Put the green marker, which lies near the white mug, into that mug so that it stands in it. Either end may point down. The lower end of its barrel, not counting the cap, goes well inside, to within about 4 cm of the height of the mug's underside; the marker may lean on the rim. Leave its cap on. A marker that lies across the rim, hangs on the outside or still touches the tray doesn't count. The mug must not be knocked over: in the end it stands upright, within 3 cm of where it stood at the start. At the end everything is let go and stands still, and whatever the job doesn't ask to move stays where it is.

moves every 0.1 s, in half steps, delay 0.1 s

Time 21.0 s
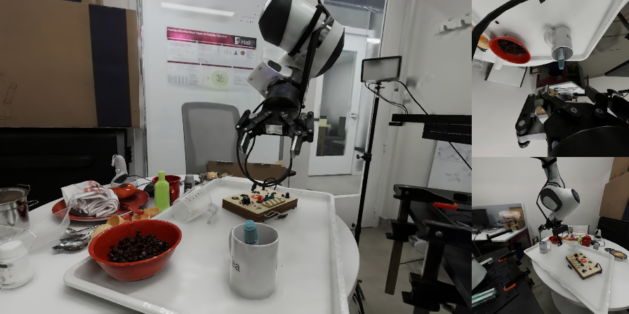C511 R513518351470563428592500461083e600386365

R496502500
R496502500
R496502500
R496502500
R496502500
R496502500
R496502500
R496502500
R496502500
R496502500
R496502500
R496500500
R496500500
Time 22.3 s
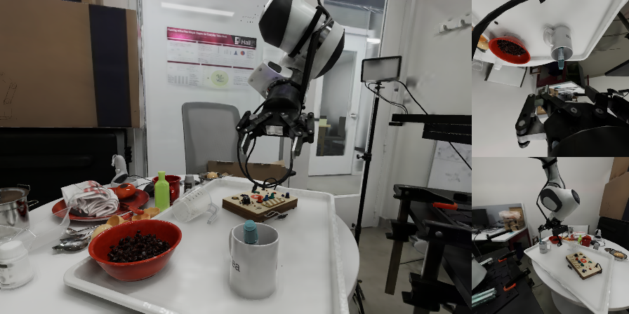C511 R513518351470563428592500461083e600386365

hold
hold
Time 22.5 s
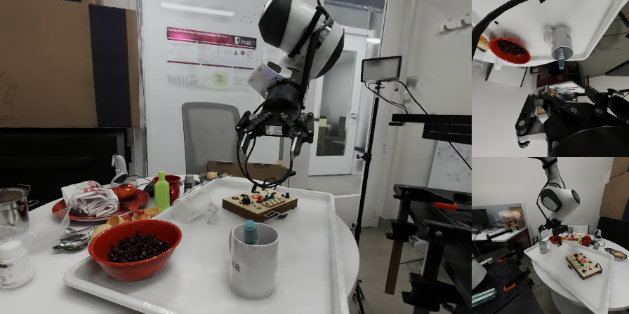C511 R512518351470563428592500461083e600386365

hold
hold
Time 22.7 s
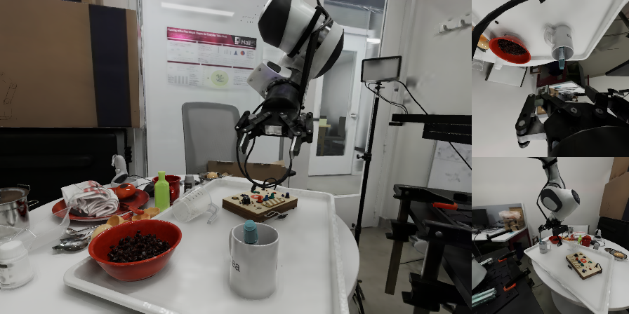C511 R512518351470563428592500461083e600386365

done
